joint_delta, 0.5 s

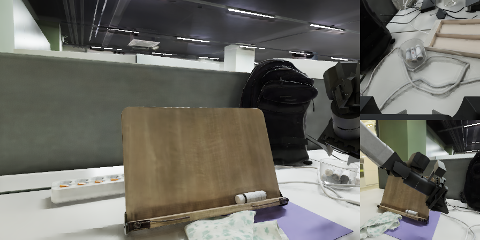R joints -30 94 52 9 28 38, 352 -269 144, 40 -78 -48, -91 -28 -31, 40. Camera -9 322 281, 91 -41 -10, -40 -91 3

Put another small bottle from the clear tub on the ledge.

R367755856383244149501
